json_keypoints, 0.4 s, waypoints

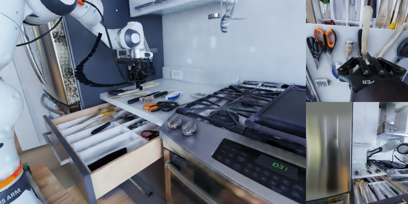R 661 235 73, -2 1 -100, 3 100 1, 23. Camera 50 -499 318, 66 67 -34, 70 -71 -6
{"arm": {"points": [663.4, 234.5, 193.1, 660.6, 214.1, 72.9, 661.8, 256.8, 73.3]}}

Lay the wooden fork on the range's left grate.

{"arm": {"points": [688.8, 60.4, 224.6, 684.1, 50.6, 104.7, 685.4, 70.5, 104.6]}}
